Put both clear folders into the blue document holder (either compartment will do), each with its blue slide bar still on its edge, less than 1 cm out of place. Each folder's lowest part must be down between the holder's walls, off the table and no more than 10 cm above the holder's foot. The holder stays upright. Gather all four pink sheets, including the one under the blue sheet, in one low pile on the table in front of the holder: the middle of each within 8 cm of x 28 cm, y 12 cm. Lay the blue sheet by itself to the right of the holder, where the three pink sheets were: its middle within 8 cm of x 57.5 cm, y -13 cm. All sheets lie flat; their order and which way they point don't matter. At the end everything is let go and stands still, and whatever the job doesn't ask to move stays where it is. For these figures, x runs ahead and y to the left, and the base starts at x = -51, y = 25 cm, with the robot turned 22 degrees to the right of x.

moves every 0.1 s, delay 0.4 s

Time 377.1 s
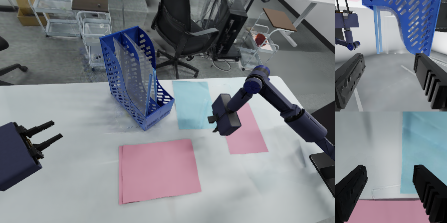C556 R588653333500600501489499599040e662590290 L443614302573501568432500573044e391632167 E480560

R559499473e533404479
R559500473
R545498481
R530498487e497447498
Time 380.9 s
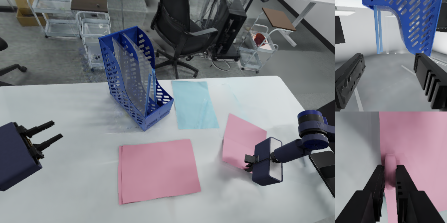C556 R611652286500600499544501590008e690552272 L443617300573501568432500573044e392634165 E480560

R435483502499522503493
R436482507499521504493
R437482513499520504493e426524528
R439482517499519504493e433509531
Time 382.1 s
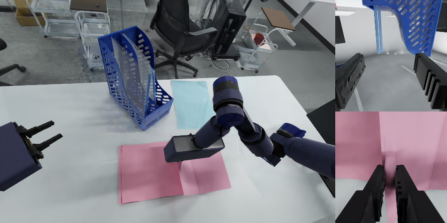C556 R534634288490599499598510518008e611613293 L443617300573501568432500573044e392634165 E480560

R455524493
R461534493
R469538494
R472538494
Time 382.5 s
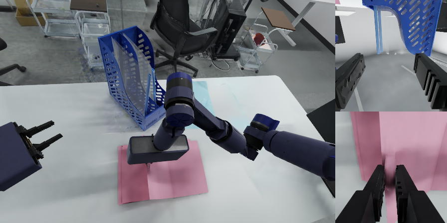C556 R509634284489599499598511517008e589610295 L443617300573501568432500573044e392634165 E480560

R479535496
R484531496
R489522497
R493514498
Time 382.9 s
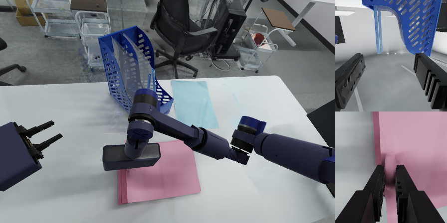C556 R494648282489599499598511517008e581611291 L443617300573501568432500573044e392634165 E480560

R497507499500500500520
R499502500500500500521
R500500500500500500513
hold
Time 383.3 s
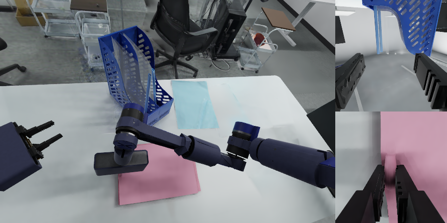C556 R487659281490599499598511517008e578613287 L443617300573501568432500573044e392634165 E480560

hold
hold
hold
hold
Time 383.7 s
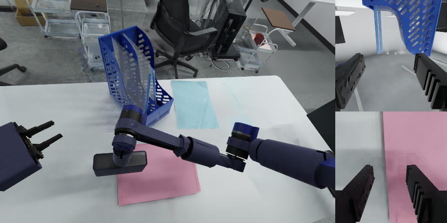C556 R487660280489599499598511517028e578613286 L443617300573501568432500573044e392634165 E480560

hold
hold
R500494500
R500489500
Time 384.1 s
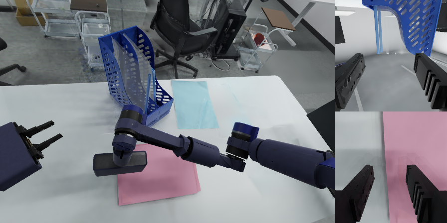C556 R487660281489599499598511517028e578613286 L443617300573501568432500573044e392634165 E480560

R499472495
R499457490
R497455482
R497460476
R497471480e484496495
R498482488
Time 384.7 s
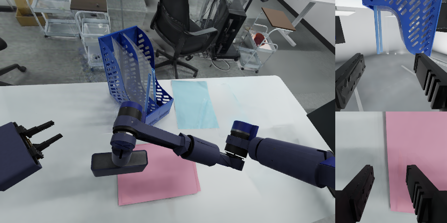C556 R487653279490599499598510517028e575611287 L443617300573501568432500573044e392634165 E480560

R499492494
R499498498
hold
hold
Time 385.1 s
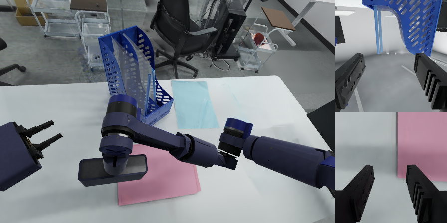C556 R486638270489599499598511518028e568608286 L443617300573501568432500573044e392634165 E480560

hold
hold
hold
hold
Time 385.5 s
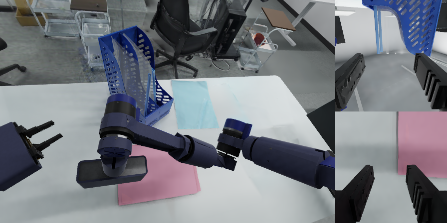C556 R486637270489599499598511517028e567608286 L443617300573501568432500573044e392634165 E480560

hold
hold
hold
hold
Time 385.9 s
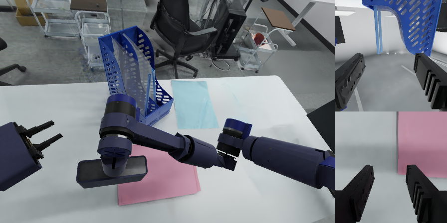C556 R486637270489599499598511517028e567608286 L443617300573501568432500573044e392634165 E480560

hold
hold
hold
hold
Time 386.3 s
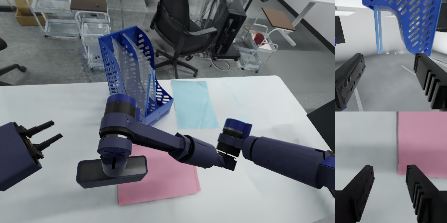C556 R486637270489599499598511517028e567608286 L443617300573501568432500573044e392634165 E480560

done
